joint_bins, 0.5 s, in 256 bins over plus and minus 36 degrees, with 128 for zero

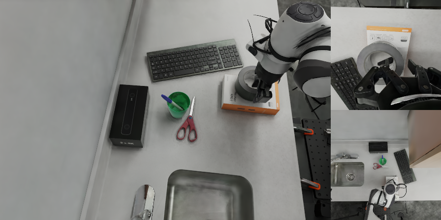R joints -23 -11 2 -151 0 141 -21, 391 -156 82, -1 0 -100, 0 100 0, 52. Camera 648 303 809, 5 -45 -89, -100 -9 -1

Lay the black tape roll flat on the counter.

128 132 128 126 127 135 129 1
